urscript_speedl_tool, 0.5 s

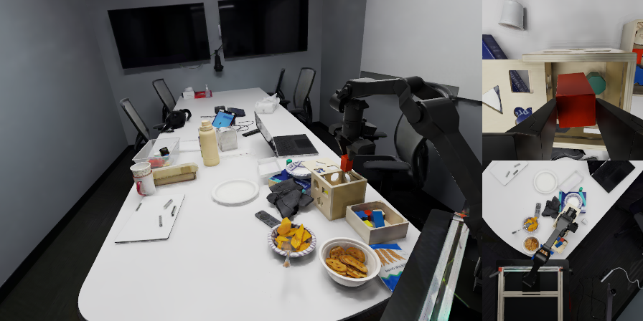R 345 387 821, 2 99 14, 22 13 -97, 27. Camera 602, -4 41 91, 100 10 0

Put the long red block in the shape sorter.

speedl(in_tool([-0.001, 0.004, 0.049, -0.06, 0.00, 0.00]), a=5)
rq_move(194)
